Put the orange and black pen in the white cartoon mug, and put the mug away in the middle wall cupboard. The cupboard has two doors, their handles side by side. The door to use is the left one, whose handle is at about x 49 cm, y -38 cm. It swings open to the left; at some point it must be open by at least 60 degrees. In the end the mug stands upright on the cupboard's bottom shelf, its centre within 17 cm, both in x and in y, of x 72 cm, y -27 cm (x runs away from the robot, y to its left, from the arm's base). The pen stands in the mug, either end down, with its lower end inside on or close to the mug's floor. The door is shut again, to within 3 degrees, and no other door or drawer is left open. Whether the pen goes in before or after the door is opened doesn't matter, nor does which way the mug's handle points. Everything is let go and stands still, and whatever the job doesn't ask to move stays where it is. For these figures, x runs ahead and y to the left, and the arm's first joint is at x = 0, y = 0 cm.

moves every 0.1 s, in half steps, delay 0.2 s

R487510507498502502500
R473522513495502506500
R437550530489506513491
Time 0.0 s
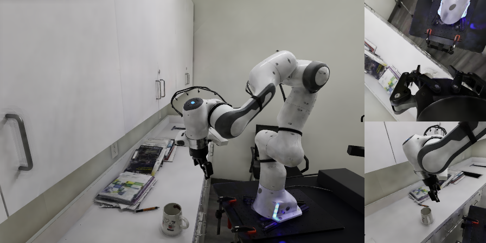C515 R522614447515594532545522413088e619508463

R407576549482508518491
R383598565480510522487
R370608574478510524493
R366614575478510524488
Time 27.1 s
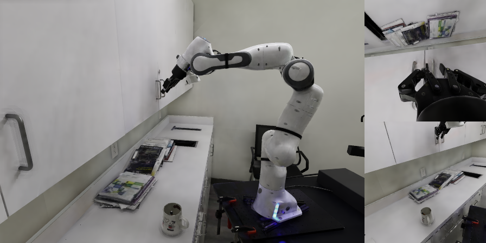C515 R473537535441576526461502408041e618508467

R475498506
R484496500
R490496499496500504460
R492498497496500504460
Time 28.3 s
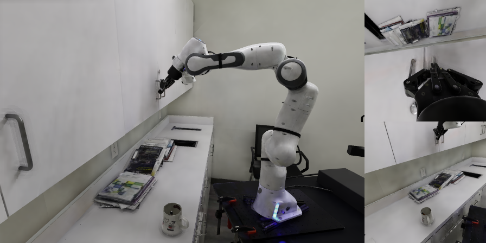C515 R468538536440576526461500408009e613508468

R496500502
R496500502
R496500502
R496500502
R496500502
R496500502
R496500502
R496500502
R496500502
R496500502
R496500502
R496500502
R504500498
R513500495
R539500488500506502491
R564500478500508502491
R604500462500514502491
R638500447502518500491
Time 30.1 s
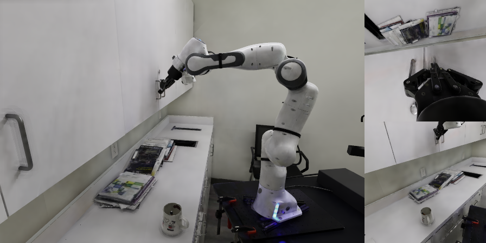C515 R468538536440576525461500408009e614508468

R664500430502520500491
R677500417502520498491
R680500403502520498491
R677500393504520498491
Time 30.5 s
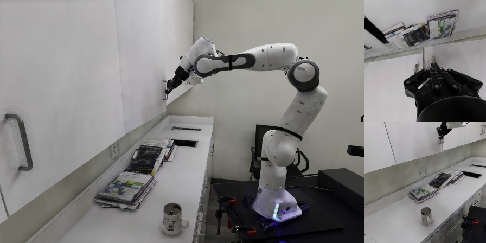C515 R480538532441576529455498411009e625510463

R668500384504522498491
R659500377506522499491
R647500370506522501491
R638500365506522501491
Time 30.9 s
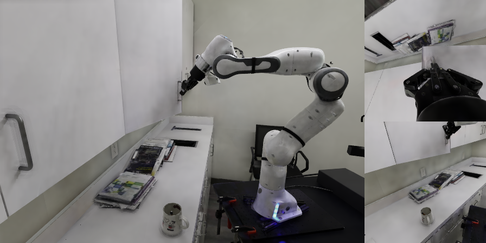C515 R504538519445577533446498416009e646519451

R624500359506522503491
R615500357506520503491
R603500353506520505492
R593500350504520504491
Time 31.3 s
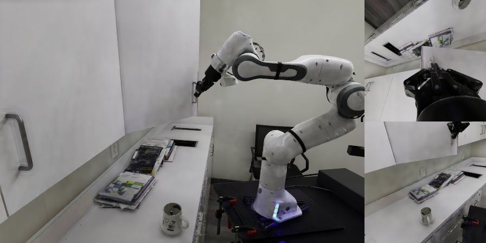C515 R519538504450577538439499421009e659530442

R581500347504520504492
R574500344502520504491
R562500343502520504491
R554500341500520504491
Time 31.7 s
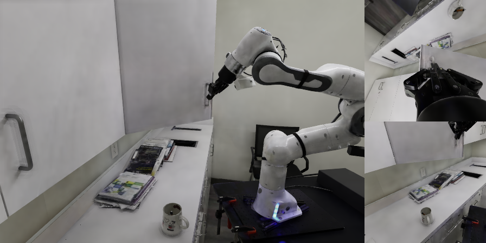C515 R532537484454577544432501427009e668543434

R544500340500520504491
R534500341500520502491
R523502346500522502492
R515502351500522502492
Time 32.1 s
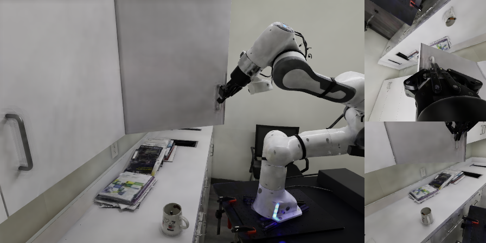C515 R541537459457576549425501433009e671551429

R507502370498522500492
R501502392498522498492
R499502428498522496492
R499502454498520496492
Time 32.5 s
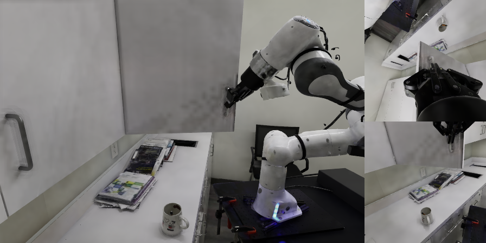C515 R543537439457574551423499437009e670553426

R500502480498518496491
R501502494498514496492
R502502504498512496529
R501502506498512498530
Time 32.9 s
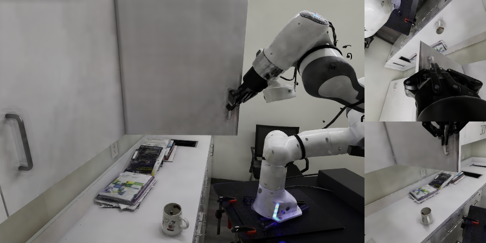C515 R543537430460575552420499440009e667551423

R501502508500512498528
R503504510500514498518
R505504511502512498509
R507502509502510498500
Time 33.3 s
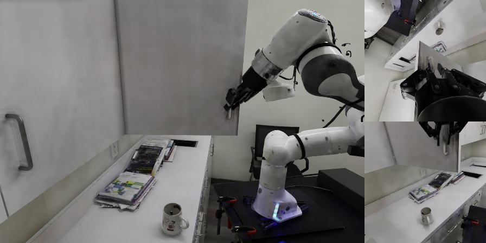C515 R542537430460576552420499440034e666550422

R507500507504508500500
R508498505
R508498505
R506498505
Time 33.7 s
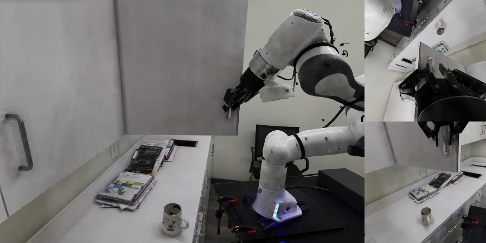C515 R542538430463576553417500444038e665549421

R504498504
R504500504
R504500502
hold
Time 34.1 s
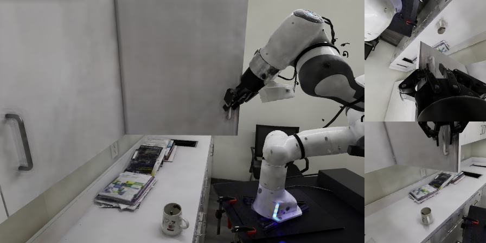C515 R542538431464576554417500445038e665549421

hold
hold
hold
R500504502
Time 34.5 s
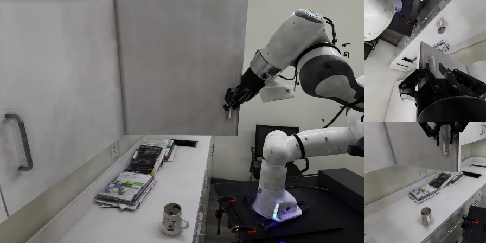C515 R543537431463575555417500445038e665550421

R500504502
R500504502
hold
hold
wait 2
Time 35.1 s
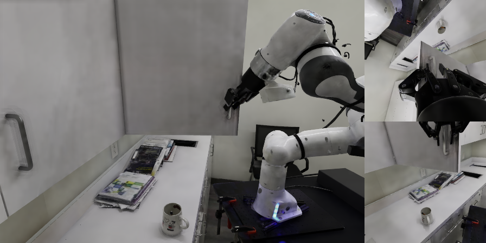C515 R543537431464575555417500445038e665550421

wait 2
R507492491498494500500
R516486481498490500500
R542472460496476498500
R564460442496464498500
R586456462493450493496
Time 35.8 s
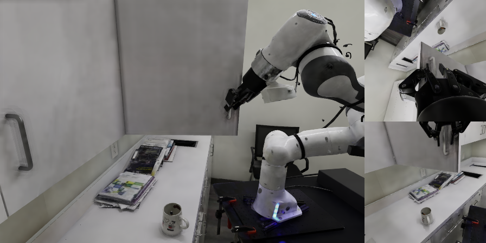C515 R544537430462575554418500443038e667550423

R597460489491442491500
R593474537489434487494
R583490576487428485500
R553514612491428485500
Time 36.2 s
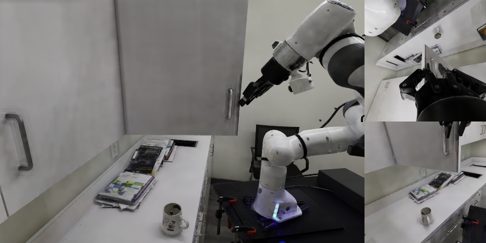C515 R555531426453577543433500426034e674552434

R527532631493428485500
R494548642497428490500
R466556645499428494500
R443570633498430500500
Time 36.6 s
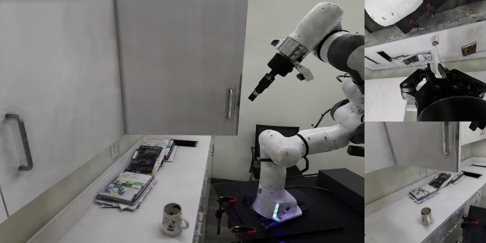C515 R565531443449583521463500407031e682556457

R430580618498430502500
R417594588497430506500e494554624
R407604567497430510500
R395616542497432514500
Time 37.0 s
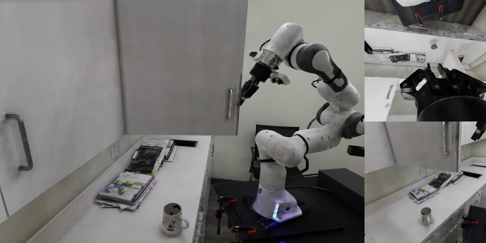C515 R558541464448586502496500400031e683561478

R389626527494432516500
R384630515494432518500
R385630509494434518500e465502573
R385628501492436517500e457482566
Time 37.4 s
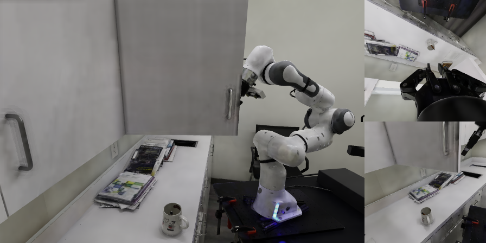C515 R543559474449584483530498405031e679566494

R387628501492442517500
R385630501494448516500
R384632497492450515500
R385634487493454513500
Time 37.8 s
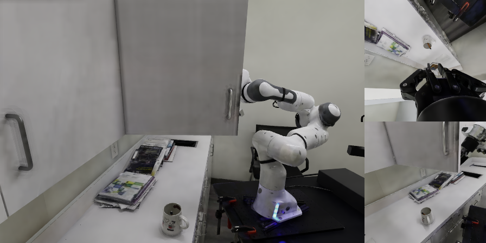C515 R527580474452579462559498420031e673567506

R383638482493458513500
R386640477493464513500
R388642477493468513500
R388644477493470513500
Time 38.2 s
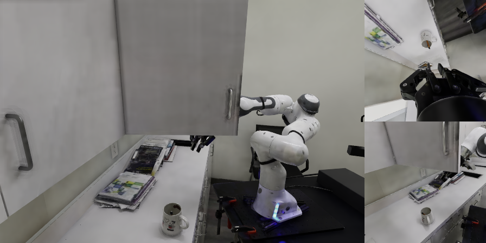C515 R513600470458573446578499437031e659562520

R388646477492472515500
R388646477492474515500
R388644477492476515500
R397626484495478514500
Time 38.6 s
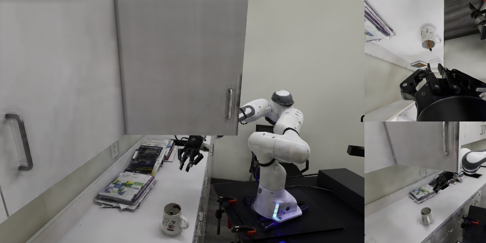C515 R500622462464566435588501452031e636561534

R407608489495482514500
R424574497495488512500
R439550504493494511500
R456524514495500510500
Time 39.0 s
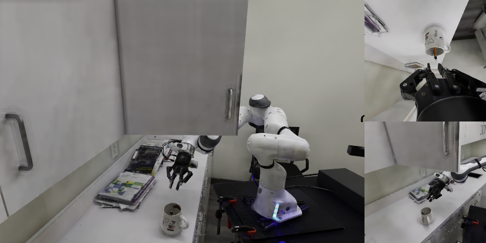C515 R488641456471563428594503465031e613568542

R468510519495504508500e491524505
R476502522497506506500
R480500522499506506500
R480498520500506504500
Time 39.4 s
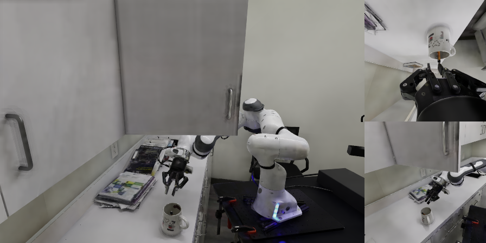C515 R485646454472561426595505468031e607574543

R480498520500506504500
R484500519
R489502513
R495502506
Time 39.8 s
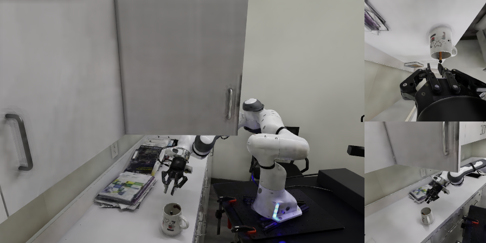C515 R483646456470561426594506467031e607574544

hold
hold
R500498496
R500498496
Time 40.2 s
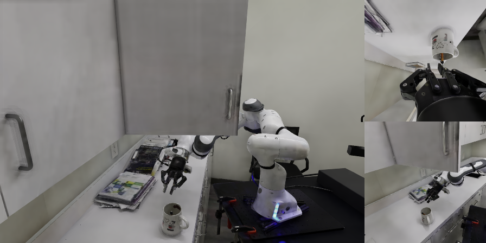C515 R482646457469561427594507466031e607574544

R500498496
hold
hold
hold
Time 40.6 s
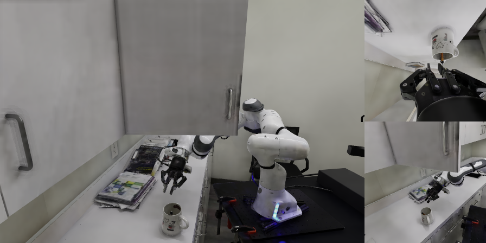C515 R482646457469560427594507466031e607574544

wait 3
R499504494
R495510485
R489526465
R485544448
R483556444
R483560448
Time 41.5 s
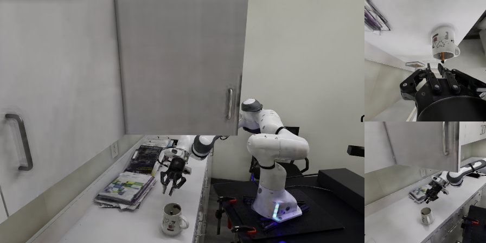C515 R481647454468559426594507466031e604574543

R485558468
R485554485
R488546497
R490540503
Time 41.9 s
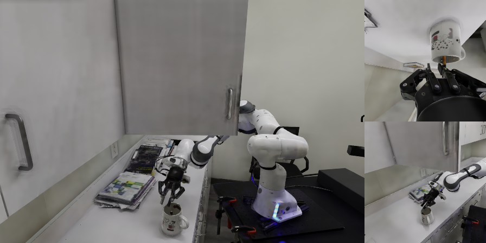C515 R480655445469559425594506467031e595576543

R492530503
R492522503
R492514503
R494510503
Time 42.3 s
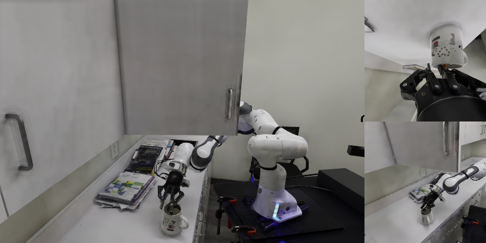C515 R479660445470560426594506466031e591577542

R494508503502500502469
R494508503502500502469
R494506501500502500473
R496504502500502500483
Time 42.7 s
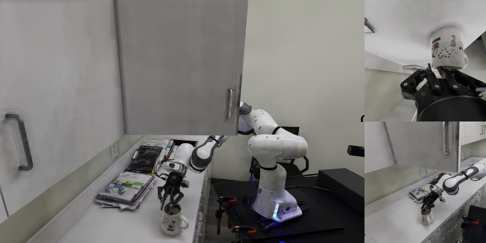C515 R479661445469560426594507467022e591578542

R500502498498502498492
R502502498500500498492
R502502500500500498492
hold
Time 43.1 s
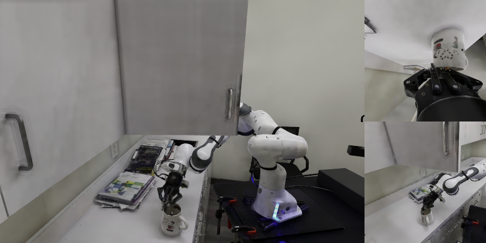C515 R478661445468560426594508466009e591579543

hold
hold
hold
hold
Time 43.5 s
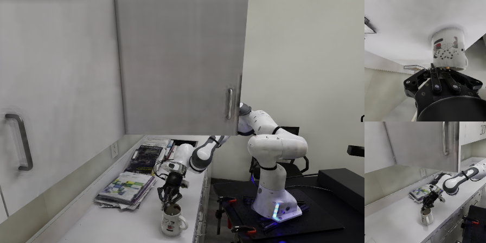C515 R478661445468560426594507466009e591579543

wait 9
R502492500
R502482500
R502452500
R502422502
R506382525500514502492
R509350547500526502492
R526336579500544502492
R540332600502556502492
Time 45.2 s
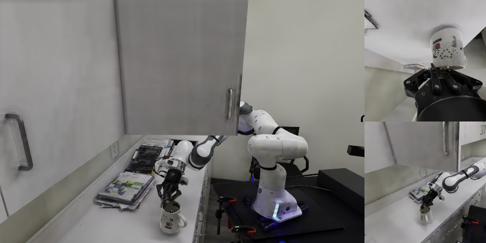C515 R477654445468560427593506464008e594576542

R552338610502564500492
R556344610504566500492
R554350602504566498492
R549354597504566498492
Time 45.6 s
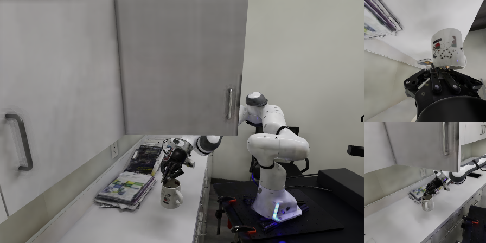C515 R479628463447559439578506438008e615560538

R542356588504566498492
R534356584502566498492
R526352579502564500492
R521350574502562502492
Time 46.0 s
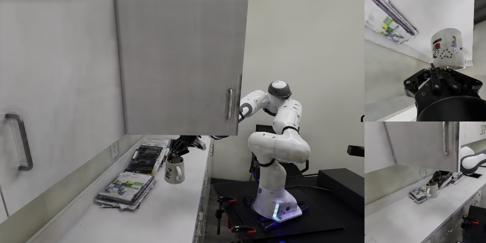C515 R483608477433560456558506419008e633544526

R515344570502558502492
R512342565500556502492
R508338563500556500492
R502330564500554500492
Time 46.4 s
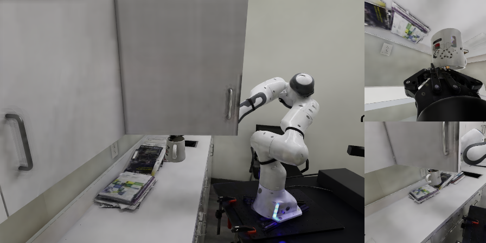C515 R486585488423560479531507405008e647533507

R498324566500554500492e517460393
R494322564500554500492
R492320563500554500492
R490322561500554498492
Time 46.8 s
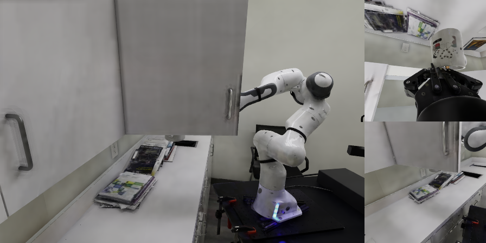C515 R487561497420560500505507400008e653528491

R470334557500546498492
R449348553500540498492
R422382541500526498492
R401410530500516498492
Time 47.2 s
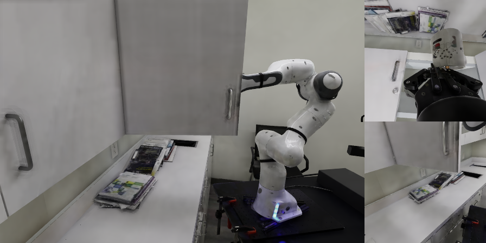C515 R488535507422560520480506402008e652523480

R406442519500508498492
R419460510
R444474500
R464480496
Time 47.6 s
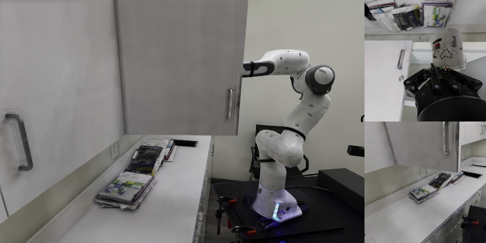C515 R478523512424560527471507405008e641516477

R480484494
R489486493
R491488491
R491490491
